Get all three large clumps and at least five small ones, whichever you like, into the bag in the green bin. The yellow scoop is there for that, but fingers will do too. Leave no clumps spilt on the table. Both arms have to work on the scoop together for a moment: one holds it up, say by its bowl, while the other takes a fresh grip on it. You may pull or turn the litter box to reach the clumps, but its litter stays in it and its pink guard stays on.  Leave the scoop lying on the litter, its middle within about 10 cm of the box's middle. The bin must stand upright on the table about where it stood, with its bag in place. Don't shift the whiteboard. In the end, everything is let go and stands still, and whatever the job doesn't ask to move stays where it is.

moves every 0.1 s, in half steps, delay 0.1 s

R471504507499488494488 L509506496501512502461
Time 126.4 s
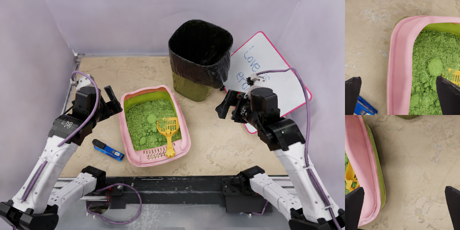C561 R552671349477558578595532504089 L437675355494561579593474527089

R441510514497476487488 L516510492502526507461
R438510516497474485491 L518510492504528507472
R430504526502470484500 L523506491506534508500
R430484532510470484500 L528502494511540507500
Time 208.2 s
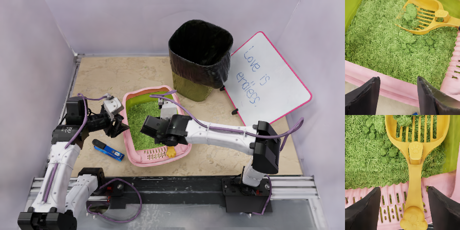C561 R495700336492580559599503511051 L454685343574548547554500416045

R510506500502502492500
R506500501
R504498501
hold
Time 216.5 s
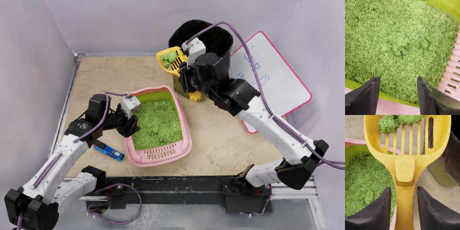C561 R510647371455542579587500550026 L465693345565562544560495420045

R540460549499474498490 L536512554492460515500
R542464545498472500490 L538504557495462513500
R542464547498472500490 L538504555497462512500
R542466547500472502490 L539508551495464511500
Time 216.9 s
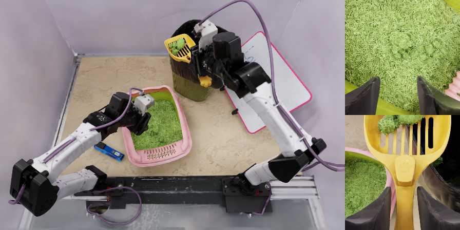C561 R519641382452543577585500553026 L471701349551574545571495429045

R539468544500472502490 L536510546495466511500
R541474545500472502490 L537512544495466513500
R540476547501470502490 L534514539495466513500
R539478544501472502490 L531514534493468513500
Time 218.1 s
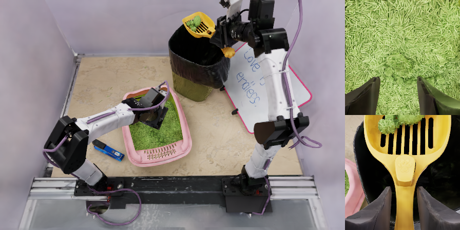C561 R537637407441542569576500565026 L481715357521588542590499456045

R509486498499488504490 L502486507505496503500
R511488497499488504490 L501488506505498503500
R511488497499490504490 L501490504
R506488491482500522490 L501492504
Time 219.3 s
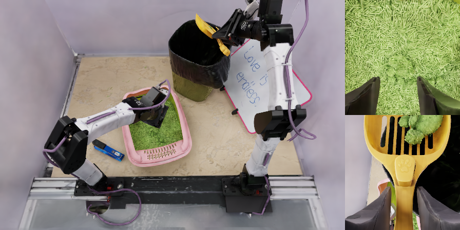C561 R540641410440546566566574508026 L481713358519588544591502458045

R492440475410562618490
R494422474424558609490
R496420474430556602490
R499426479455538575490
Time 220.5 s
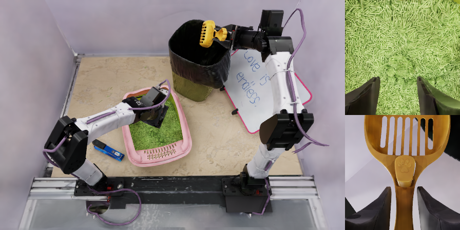C561 R539637408438542566488578439026 L481713358519588544591502458045

R498496493
R500508502
R501510504
R501510504
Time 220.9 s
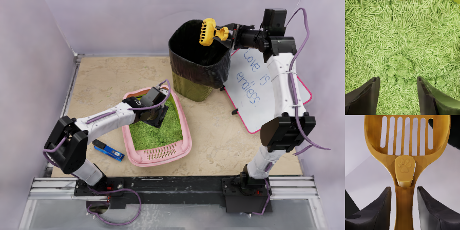C561 R538634406436540566488579440026 L481713358519588544591502458045

R501510504
R501510506
R501508506
R501508506
R501506506
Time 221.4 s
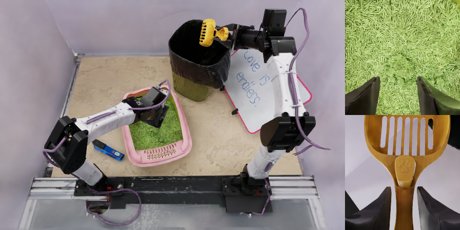C561 R538634406436540565488579439026 L481713358519588544591502458045

R502506507
R501504506
R501502504
hold
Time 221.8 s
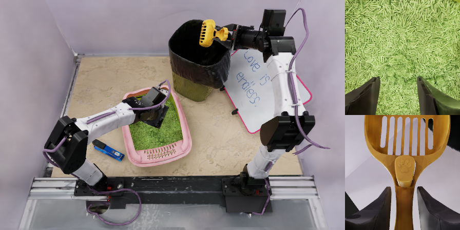C561 R538635407436541565488578439026 L481713358519588544591502458045

hold
hold
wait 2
R500500500530482468490 L505528497500506500500
R500500500561462437490 L508558494500512500500
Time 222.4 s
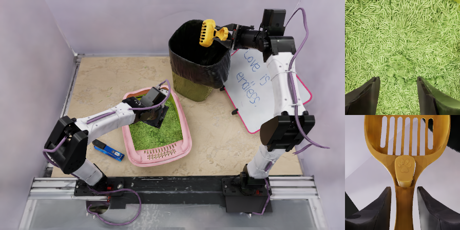C561 R538635407436541565489579439026 L481713358519588544591501458045

R500500500588446410490 L506578493498510500500
R500510498597438396490 L506584499500508500500
R499522494601434389490 L510566509
R498524491602432385490 L511546513
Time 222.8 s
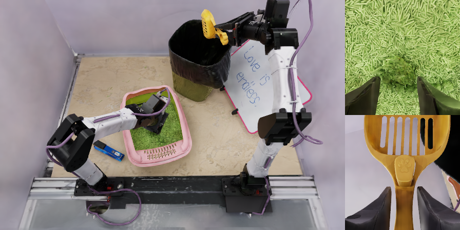C561 R540632408437539567531592476026 L480724355520589541589501454045

R498526491605430381490 L513524515505502497500
R492524492605430381490 L511514515
R491522494605428380490 L506510510
R495518497607430380490 L501512504
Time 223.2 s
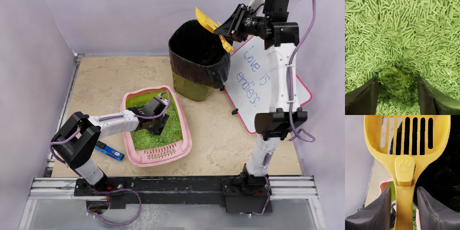C561 R540634408437539567573560533026 L481728357522588543589501454045

R497518470580452408490 L498512501
R496520441554476437490 L496512499
R495508412538494464490 L496512499
R494468433538500480490 L496512499
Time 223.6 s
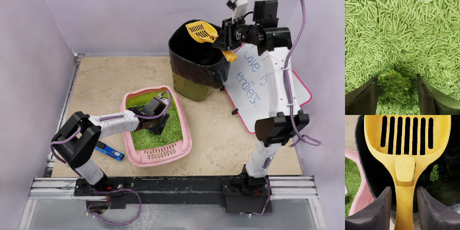C561 R540643403439548564577515562026 L482728357522587544589501454045

R492456440538504489490 L496510499
R490476446531510491490 L496508499
R487514433521512491490 L496508499
R488510448516510494490 L496506499
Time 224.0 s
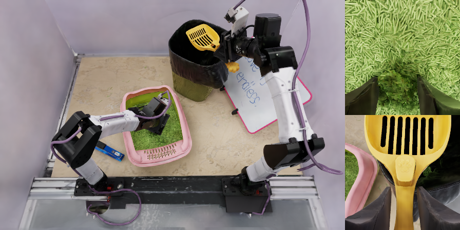C561 R540641391444544570578500562026 L482728357522587544589501454045

R490496446522512495490 L499506498498500501460
R495496445524516495490 L499506498498500501460
R490516430522518495490 L497508497498500501466
R493506445517514498490 L498508493496500501472
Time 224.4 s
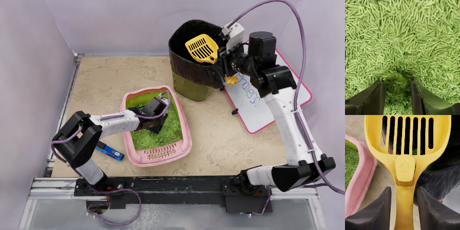C561 R538644380449543575580492559026 L482728358521587545588502453029

R498500450520518501490 L498506493496500501472
R499506452522520501490 L500506492496500501472
R497530437521522499490 L499506494
R494520449516516500490 L499506494
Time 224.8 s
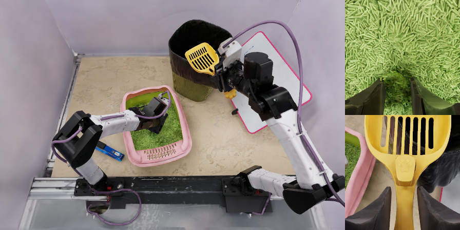C561 R537647368454539580582484555026 L482728358521587545588502453029

R500514457522520503490 L498506493
R503522462522524503490 L498506493
R500548451520526501490 L498504493
R499532461518520502490 L498504493
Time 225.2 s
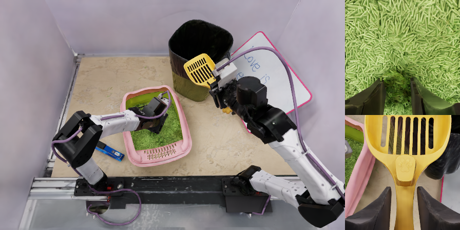C561 R535653358458535584583477551026 L482728358521587545588502453029

R509530471519526505490 L498486493
R512538478519530507490 L499466494
R506562466517530504490 L499448494
R503546472513524505490 L499448494
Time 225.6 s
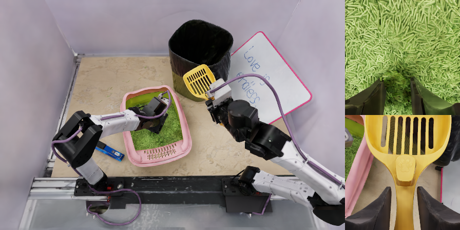C561 R534660350463530588584470545026 L481728358521588543588502453028

R511546480511528507490 L502430500500498500490
R514550483511530507490 L507412506504498501490
R512572474511530505490 L510394511506498501490
R508560477507522504490 L510404511508498500490
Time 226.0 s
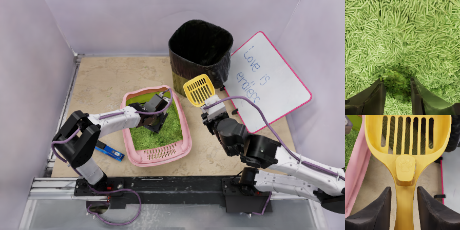C561 R534667346470527591586466538026 L481725356518590539588503453028

R512560478509526506490 L502404507509496498490
R513558481508528508490 L497408505509496498490
R512572476507526506490 L498400510512496495490
R510568476505522505490 L501400513514496491490
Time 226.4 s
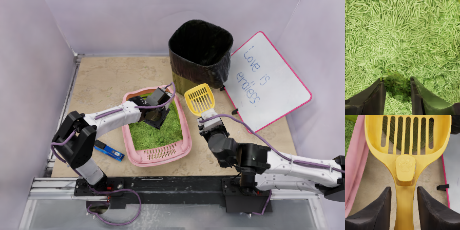C561 R533677340476525594588464532026 L483716357517591538587503452028

R515546489505520505490 L499404512516496492490
R517528496505516505490 L499412512516496492490
R519518498503512503490 L501416513516496492490
R517516498504510501490 L501420513517496490490
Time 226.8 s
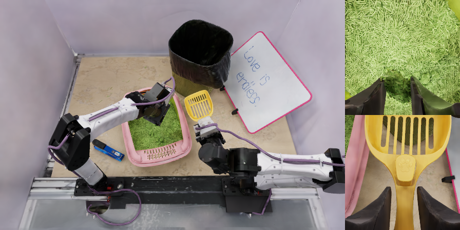C561 R532683338481524595590464527026 L483709358519590540588503452028

R517516498502508499490 L499422512517496490490
R515516497503506497490 L499424512517496490490
R513516499503504497490 L501424515517496490490
R511510498 L503426515517496490490
